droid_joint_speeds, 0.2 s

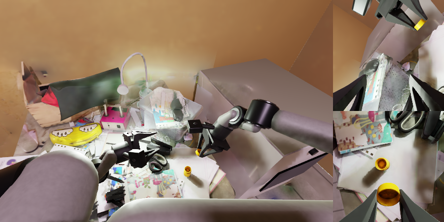R joints -27 58 -48 -130 0 40 -65, 379 -68 115, -18 44 -88, 98 11 -15, 27. L joints 18 79 -16 -131 -18 -31 2, 385 95 162, 48 -86 -16, -59 -18 -79, 55. Torso joints 702. Base. Camera 64 58 618, 72 0 -70, 1 -100 1

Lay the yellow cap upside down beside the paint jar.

[-0.28, -0.10, -0.61, -0.09, -0.77, 0.43, 0.00, 0.77, 0.00, 0.00, 0.00, 0.00, 0.00, 0.00, 0.00, 0.38, 0.000, 0.000, 0.000, 0.00]
